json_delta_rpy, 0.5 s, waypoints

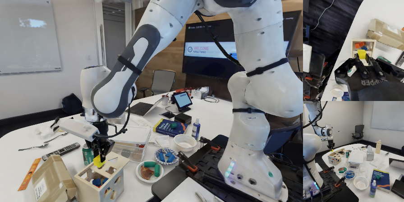R 375 397 230, -2 3 -100, 94 35 -1, 29. Camera -93 579 633, 68 -65 -33, -68 -73 4

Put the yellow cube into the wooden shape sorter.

{"arm": {"position": {"x": 10.3, "y": 15.1, "z": -7.7}, "rotation": {"roll": -1.5, "pitch": -0.6, "yaw": -1.6}, "grip": 0.00}}
